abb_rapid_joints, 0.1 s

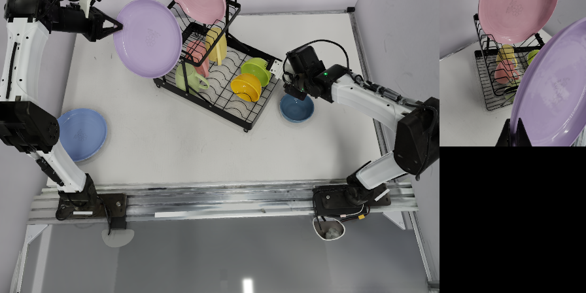R joints 33 84 59 -28 19 -36, 349 -237 163, 65 4 -76, -69 45 -57, 40. L joints -2 102 111 -65 47 26, 410 264 344, 36 -73 -57, -76 -59 27, 6. Camera -240 3 1009, 40 0 -92, -4 -100 -2
T_ROB_R: MoveAbsJ [33.1,84.3,58.5,-27.6,18.9,-36.0], vmax, fine, tool0;
T_ROB_R: g_MoveTo 40.1;
T_ROB_L: MoveAbsJ [-2.1,101.9,111.4,-64.7,46.5,25.9], vmax, fine, tool0;
T_ROB_L: g_MoveTo 5.9;

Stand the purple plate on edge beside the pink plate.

T_ROB_R: MoveAbsJ [25.1,83.2,58.6,-31.5,5.2,-36.6], vmax, fine, tool0;
T_ROB_R: g_MoveTo 40.4;
T_ROB_L: MoveAbsJ [-4.0,104.7,116.2,-51.9,51.9,18.5], vmax, fine, tool0;
T_ROB_L: g_MoveTo 0.0;
